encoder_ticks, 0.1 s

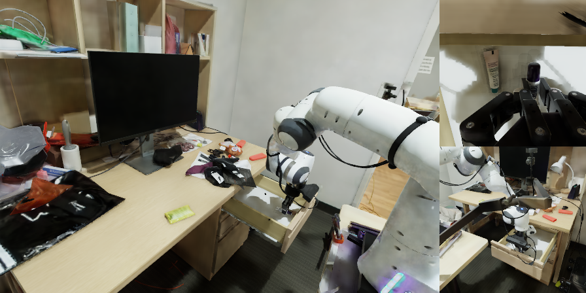R joints -13 82 -34 -93 87 145 -98, 356 -438 -173, 6 1 -100, 6 100 1, 19. Camera 178 585 590, 47 -78 -42, -83 -55 10
1898,2980,1663,990,3033,3694,937,19

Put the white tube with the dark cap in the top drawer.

1874,3013,1676,1038,3056,3711,925,0
